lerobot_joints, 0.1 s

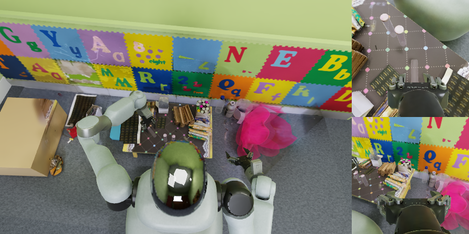R joints -120 76 71 137 18 -32 -37, 299 -323 214, 78 22 -58, 27 -96 1, 102. L joints -4 -55 65 -65 0 -23 72, 486 179 30, -22 -19 -96, -63 77 -1, 53. Camera -116 13 1342, 48 0 -88, 3 -100 2
{"right_j1.pos": -119.7, "right_j2.pos": 75.7, "right_j3.pos": 70.8, "right_j4.pos": 136.9, "right_j5.pos": 18.2, "right_j6.pos": -32.1, "right_j7.pos": -37.2, "right_grip.pos": 100, "left_j1.pos": -4.1, "left_j2.pos": -54.6, "left_j3.pos": 64.6, "left_j4.pos": -64.9, "left_j5.pos": 0.1, "left_j6.pos": -23.2, "left_j7.pos": 71.7, "left_grip.pos": 52}

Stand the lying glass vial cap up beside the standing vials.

{"right_j1.pos": -119.7, "right_j2.pos": 75.7, "right_j3.pos": 70.8, "right_j4.pos": 136.9, "right_j5.pos": 18.2, "right_j6.pos": -32.1, "right_j7.pos": -37.2, "right_grip.pos": 100, "left_j1.pos": -3.4, "left_j2.pos": -57.5, "left_j3.pos": 63.6, "left_j4.pos": -55.9, "left_j5.pos": -4.9, "left_j6.pos": -29.9, "left_j7.pos": 75.0, "left_grip.pos": 53}
